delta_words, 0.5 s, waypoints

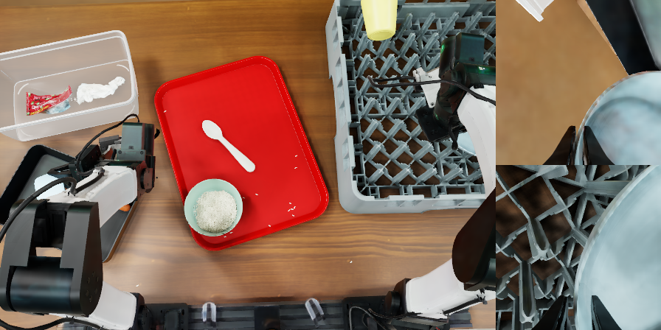R 380 766 321, 32 94 12, 90 -35 28, 18. L -380 769 229, -98 17 10, 7 77 -63, 7. Camera 891, -1 95 30, 100 1 0

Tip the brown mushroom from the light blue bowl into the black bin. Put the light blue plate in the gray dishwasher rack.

R left 2 up 15 near 3 tipaway 0 open 28 L right 16 up 48 away 5 tipaway 18 ccw 1 tipright 19 close 7
